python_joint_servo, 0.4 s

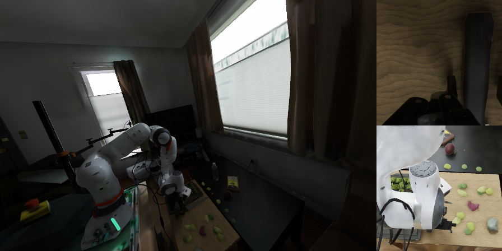R joints 9 66 4 -130 11 192 1, 355 70 47, -8 0 -100, 2 100 -1, 38. Camera 255 -620 885, 37 90 -22, 89 -41 -18
arm.servo_j([0.154, 1.150, 0.076, -2.267, 0.188, 3.354, 0.018])
arm.gripper.move(0.038)

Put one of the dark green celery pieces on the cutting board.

arm.servo_j([-0.164, 0.977, 0.113, -2.520, 0.204, 3.453, 0.124])
arm.gripper.move(0.054)
